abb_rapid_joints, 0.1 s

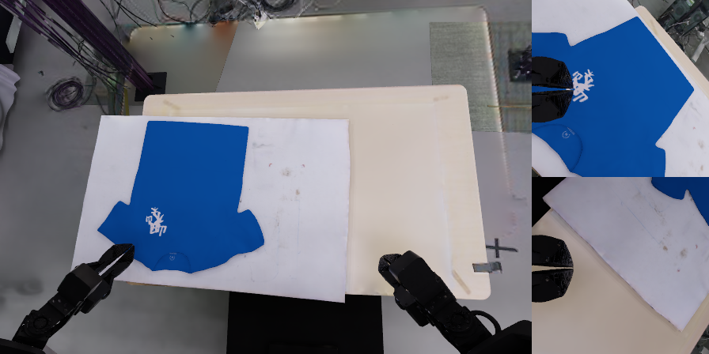R joints 24 -36 12 -153 -12 85 10, 258 -183 161, 39 23 -89, 63 -77 8, 0. L joints 65 44 33 -131 10 27 -24, 268 414 165, 56 -17 -81, -64 -72 -29, 0. Camera 297 -3 881, 20 12 -97, 2 -99 -12
T_ROB_R: MoveAbsJ [23.5,-35.8,12.3,-153.2,-11.9,84.8,10.4], vmax, fine, tool0;
T_ROB_R: g_MoveTo 0.0;
T_ROB_L: MoveAbsJ [65.2,44.0,33.4,-130.7,10.2,27.0,-24.1], vmax, fine, tool0;
T_ROB_L: g_MoveTo 0.0;

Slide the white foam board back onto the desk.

T_ROB_R: MoveAbsJ [18.9,-40.1,17.4,-151.2,-12.6,84.8,11.9], vmax, fine, tool0;
T_ROB_L: MoveAbsJ [66.8,48.5,36.3,-125.8,7.6,24.4,-28.1], vmax, fine, tool0;
T_ROB_L: g_MoveTo 0.4;
